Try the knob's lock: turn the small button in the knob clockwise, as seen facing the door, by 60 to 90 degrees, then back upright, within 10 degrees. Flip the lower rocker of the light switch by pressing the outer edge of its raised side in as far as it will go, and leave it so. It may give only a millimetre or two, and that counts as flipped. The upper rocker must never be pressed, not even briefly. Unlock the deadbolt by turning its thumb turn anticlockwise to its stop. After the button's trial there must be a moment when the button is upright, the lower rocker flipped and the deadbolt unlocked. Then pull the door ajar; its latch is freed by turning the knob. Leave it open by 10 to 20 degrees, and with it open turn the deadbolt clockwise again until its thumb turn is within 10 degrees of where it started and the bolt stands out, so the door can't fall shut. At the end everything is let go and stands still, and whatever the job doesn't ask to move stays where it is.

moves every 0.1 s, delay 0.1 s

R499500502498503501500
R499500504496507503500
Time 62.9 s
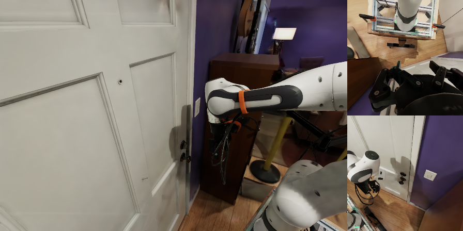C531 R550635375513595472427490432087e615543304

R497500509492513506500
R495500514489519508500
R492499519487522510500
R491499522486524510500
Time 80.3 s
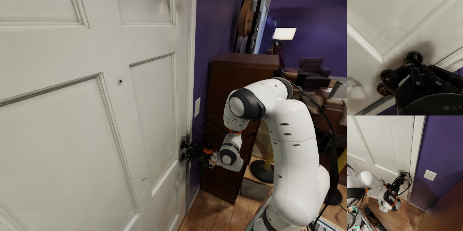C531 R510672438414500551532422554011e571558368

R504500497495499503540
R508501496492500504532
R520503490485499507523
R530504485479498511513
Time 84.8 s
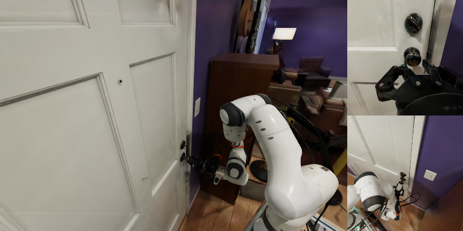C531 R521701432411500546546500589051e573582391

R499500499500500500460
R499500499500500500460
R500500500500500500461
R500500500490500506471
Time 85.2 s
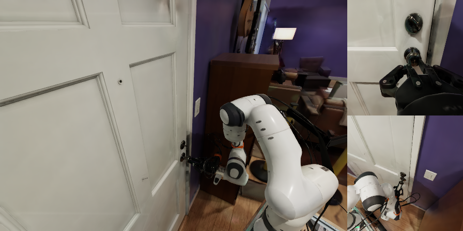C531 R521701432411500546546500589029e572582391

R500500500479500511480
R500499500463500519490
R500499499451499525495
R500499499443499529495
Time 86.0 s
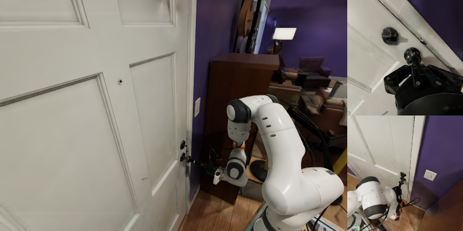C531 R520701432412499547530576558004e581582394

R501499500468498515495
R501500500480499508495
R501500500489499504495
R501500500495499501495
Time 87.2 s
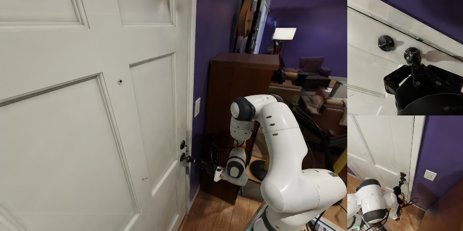C531 R520701431411500546522588542004e585581394

R501500501563500469495
R501500501561501471495
R501500501557501473495
R501500501545502479495
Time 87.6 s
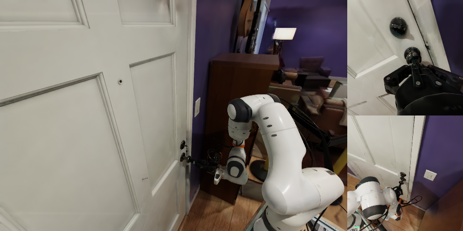C531 R520701432411501545541541581004e581581393

R501499500535502485495
R501499500522502491495
R501499500513502495495
R500499500508502498495
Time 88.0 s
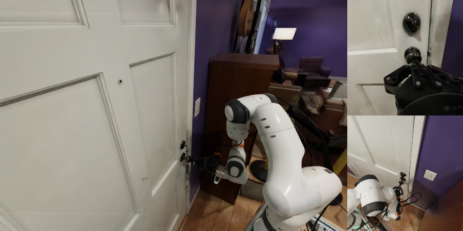C531 R520701432410502544544507589004e578581392

R500499500506502499495
R500499500505502500495
R500499500504502500495
R501499499503502500540
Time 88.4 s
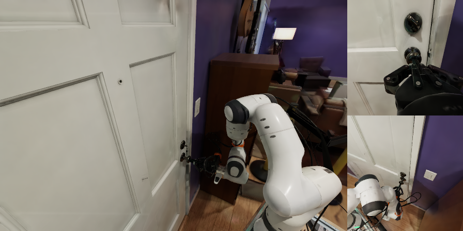C531 R520701432411502545545503589004e578581392

R502499499503502501540
R503499498501501499540
R505500498499500498540
R504500499497498494540
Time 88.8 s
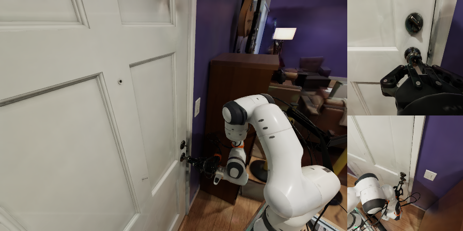C531 R520701432411501546546501589024e576581392

R503499499496496490540
R498498501494494486540
R493493502492493484536
R488490503492494486527
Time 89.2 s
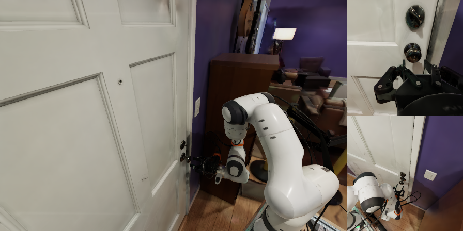C531 R522704432411508545545498589060e574580390

R487488503493495489519
R490490502494496492509
R494493502494497494500
R496496503495499496500
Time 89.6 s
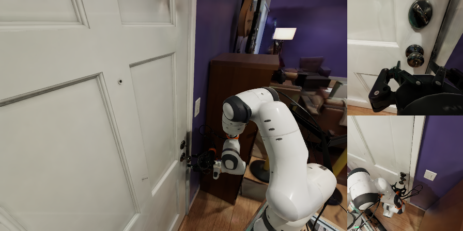C531 R516702433410521539539497592087e572571383

R496497504495499497500
R496497506496499498500
R495497507496500498500
R495497507497500498500
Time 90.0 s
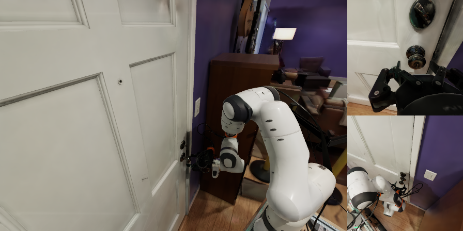C531 R515702434410524538538498592087e571570382

R496497506497500498500
R497497505497500499500
R499497505497500499500
R500497505497501499500
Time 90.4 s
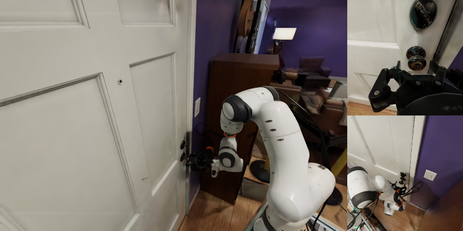C531 R514702434410524537538498593087e571570382

R500498504496501499500
R500498504496501499500
R500497503
R500496502
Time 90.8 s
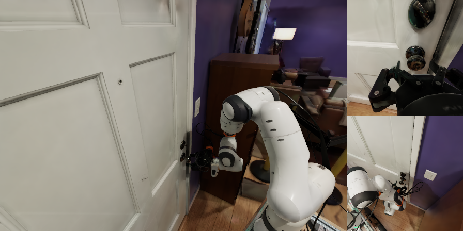C531 R514702435411525537538499592087e571569381

R500497501
hold
hold
R502501499
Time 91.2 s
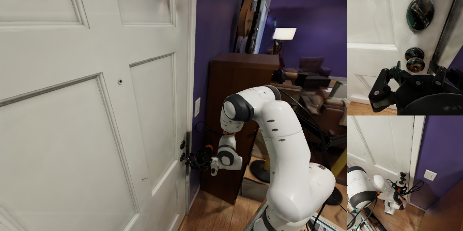C531 R513701436411526537539500592087e571568381

R502501498
R501501498
R500501497
R500501497
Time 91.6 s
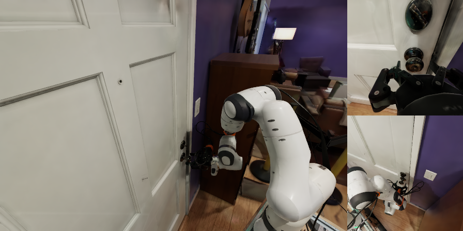C531 R514701436411526538539501592087e572568381

R500501497
hold
hold
hold
hold
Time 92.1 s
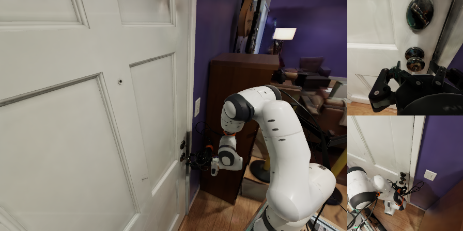C531 R514702435411526537539501592087e572568381

hold
hold
R500500501501500500460
R500500501501500500460
R500500501501500500460
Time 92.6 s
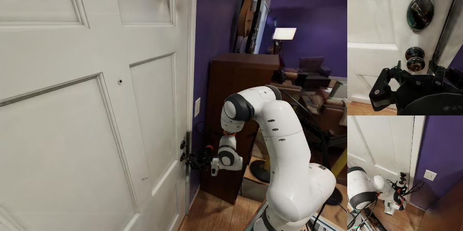C531 R514702435411526537539501592079e572568381

R500500501501500500460
R500500501501500500460
R500500501500500500460
R499500500497500502460
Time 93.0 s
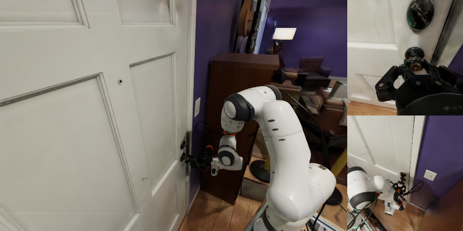C531 R514702435411526537539500592053e572568381

R499500500494500504460
R499500500487500508460
R499500500480500512490
R499500500476500514490
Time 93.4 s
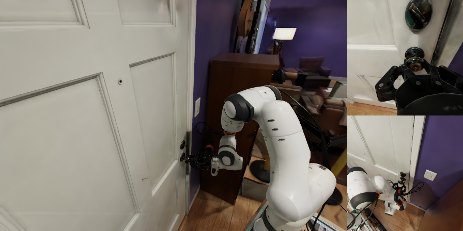C531 R514702435410525536538506592053e572569382

R499500500474500515490
R499500500474500516490
R499500500473500516490
R499500500473500516490
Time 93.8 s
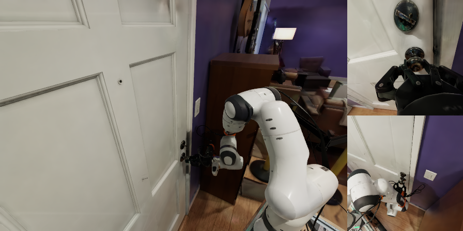C531 R514701435407521531536528589053e574571384

R499500501472500516490
R499500501472500516490
R499500501472500516490
R499500501472500516490
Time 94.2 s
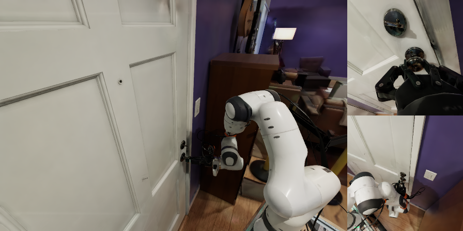C531 R514701435405514527529557577053e577576389

R499500501472500516490
R500500501479500512490
R502500500486500508490
R506500498492501505490
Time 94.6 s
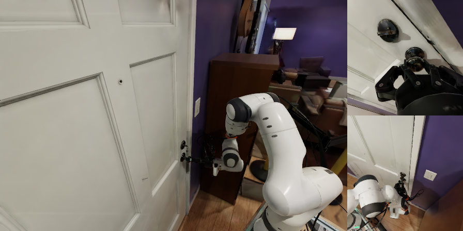C531 R514701434403507525521575563053e580579392

R510500495494501503490
R517501490495502503490
R524501486496503502490
R531501481501504499490
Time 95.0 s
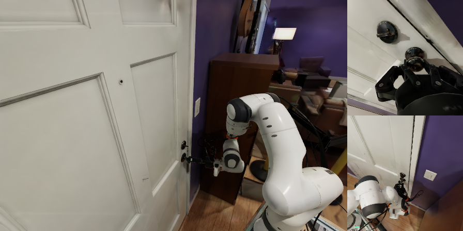C531 R515701433403506525520577560053e581580392

R536501477506505496490
R541501474512506491490
R543501472516506487490
R544501470519507484490
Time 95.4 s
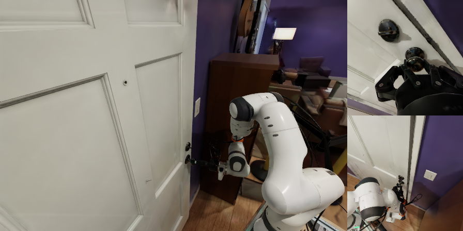C531 R521701429405505529524573564053e584579392

R543501470520507483490
R541501471520507482490
R538501472520508482490
R535501474520507482490
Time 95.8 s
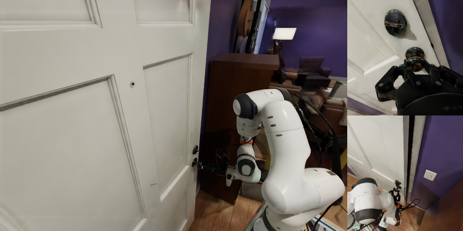C531 R534701420408513537538551577053e587573389

R530501477518507483490
R524501482514506486490
R519500485512505487490
R516500488511505488490
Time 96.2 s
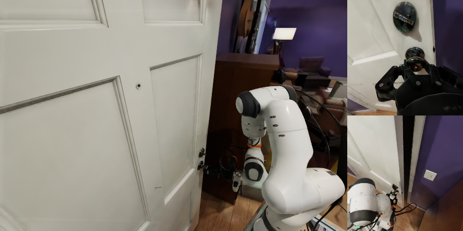C531 R542701414412518544548530582053e588570387

R513500490510504488490
R511500492509504490490
R510500492508504490490
R510500493508504490490
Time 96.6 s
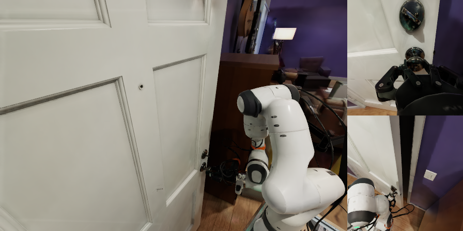C531 R545701411415521548552516584053e589568386

R510500493508504489490
R510500492508504489490
R508500493506504491490
R507500495503504494490
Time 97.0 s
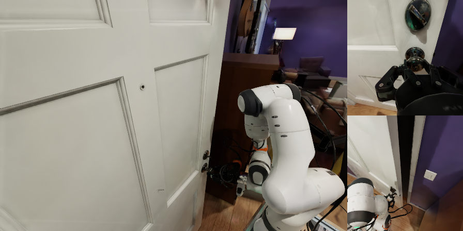C531 R547701410417523551554505584053e589567385

R505500497501503496490
R503500498500503497490
R502500499499503498490
R502500499499503498490
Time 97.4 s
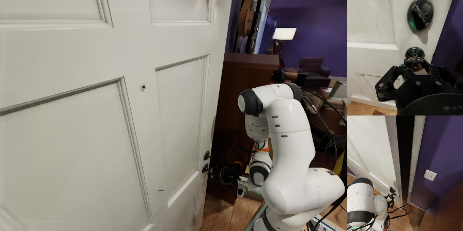C531 R548701409419524553555500584053e589567385

R502500499499502498490
R502500499
hold
hold
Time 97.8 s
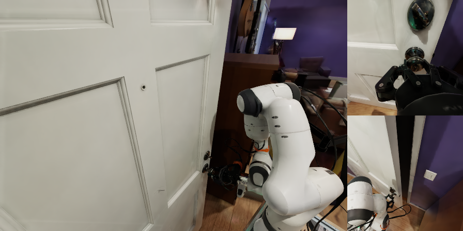C531 R548702408420525554556499583053e587566384

hold
hold
hold
R499500501499500500527
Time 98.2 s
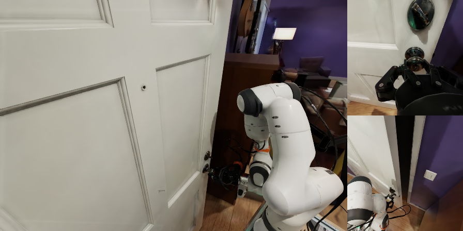C531 R548702408420526555557499582053e587566383

R499500501499500500527
R499500501499500501527
R499500501500500500527
R499500502500500500518
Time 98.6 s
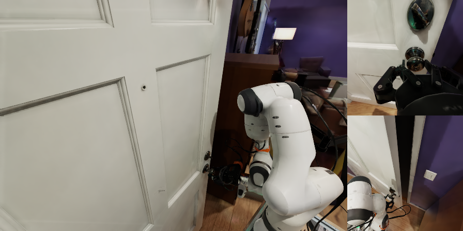C531 R549701408421526555557500582066e587565383

R499500503501500500509
R499500503
R499501502
R499501502
R499501502
R499501502
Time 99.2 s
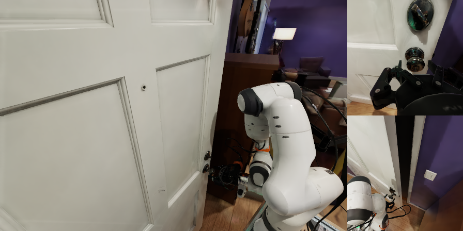C531 R548701408421526555557500582080e587565383

hold
hold
R502497498
R504493497
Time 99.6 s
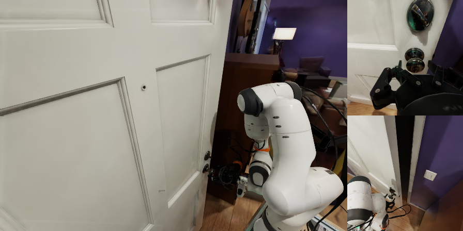C531 R548701408420526555557500582080e587565383

R506486495506499498500
R508478494512499497500
R509471493519499495500
R508466492524499495500
R507463492526499494500
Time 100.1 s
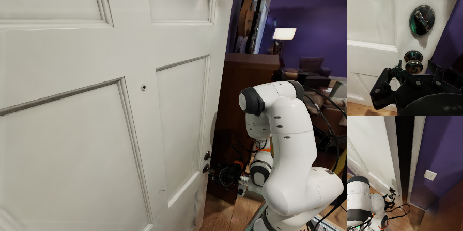C531 R549698409421523557556489582080e588563381

R506463492527498494500
R505463494528498494468
R504462495528498495468
R502463496528498495471
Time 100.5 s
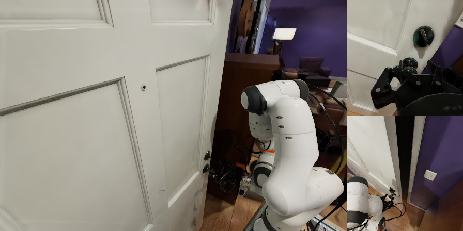C531 R550690408422514561553464577072e589562380

R501464496528498494480
R499464498528499494490e512495496
R498465499528499494500e511495496
R495466502525499495500
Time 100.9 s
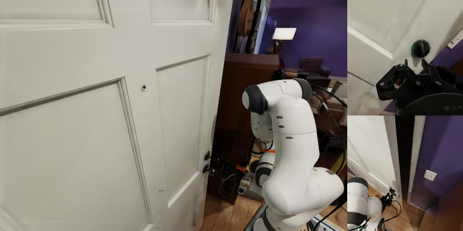C531 R549683409422505562549444567047e590561379

R491469504522499496500
R489475504515498498500
R490481504509498500500
R492487504506499501500
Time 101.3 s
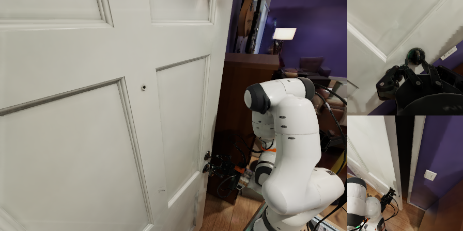C531 R547675411421496561545428553047e591559378

R495491502504500500500
R497494500
R499495499
R499495499
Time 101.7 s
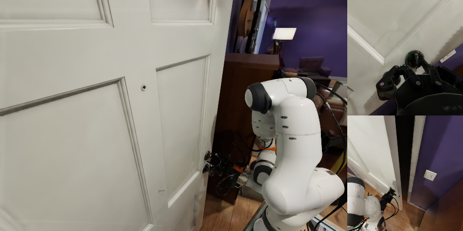C531 R545674412421495561545427552047e591558377

R500495499
R500495499
R500496498
R500497498
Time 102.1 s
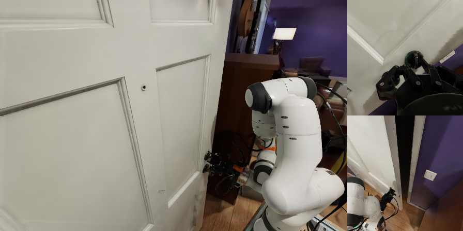C531 R545673412421494561544426551047e591558376

R500498498
hold
hold
hold
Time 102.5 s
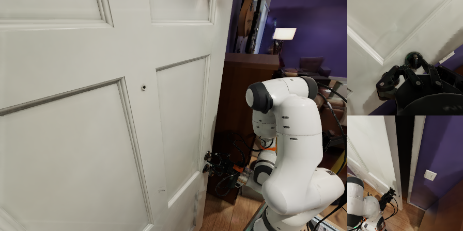C531 R545672411421494561545426550047e591558376

hold
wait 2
R500501501500500500460
R500500501500500500460
R501501500500500500460
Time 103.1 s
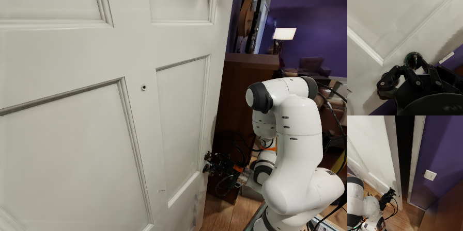C531 R545672411421494561545426550039e591558376

R501501500500500500465
R501501500489499508475
R501501500479498516484
R501501500463497528490
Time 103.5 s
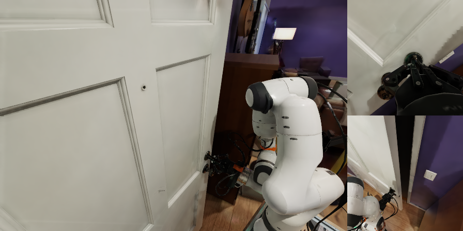C531 R545672411421494561546427551010e591558376

R501501500452496536490
R501501500444495542490
R501501500440495545490
R500501500443494543490
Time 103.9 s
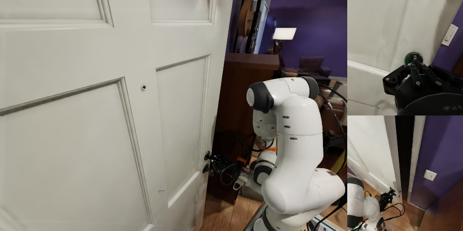C531 R545672412422493562562479576010e593558376

R500501500447494540490
R500501500458495531490e518498499
R500501500468495524490e517498499
R500501500479496515490
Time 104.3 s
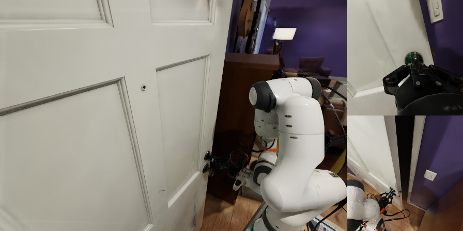C531 R545672412422493563557534575010e595558376

R500501500488496509490
R500501500493496505490
R499501500495496503490
R499501500496497502490
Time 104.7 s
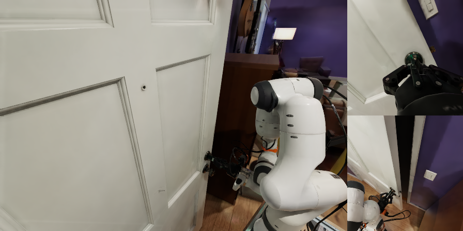C531 R546672412423493563552551569010e597558376

R499501500497497502490
R500501499497497501540
R501501499498497500540
R502501497499498500540
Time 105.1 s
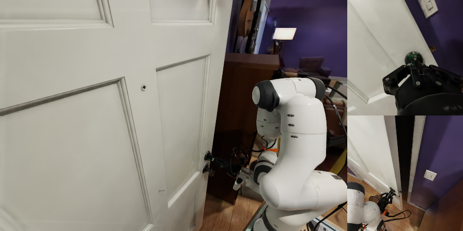C531 R546672412422493562549554568011e598558376

R504499497501499500540
R508499494502499501540
R512501492502499502540
R514502493503500501540
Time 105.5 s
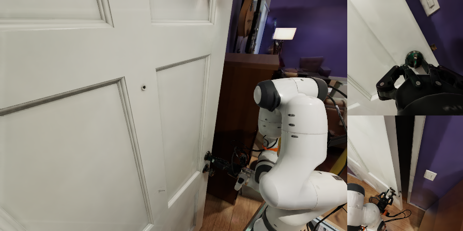C531 R546672410419493559546555570051e600558376

R515504495503501502531
R513505496504501502522
R512505497504501502514
R512506497504501502505
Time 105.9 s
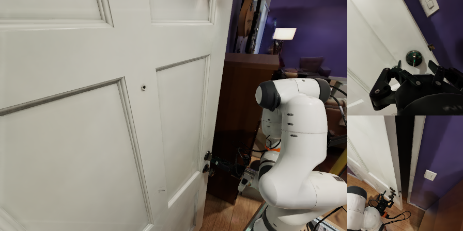C531 R549672408418492557544556571085e602559377

R510505498504501501500
R510505498504502501500
R510505499504502501500e508517516
R508504499504502501500e507515514
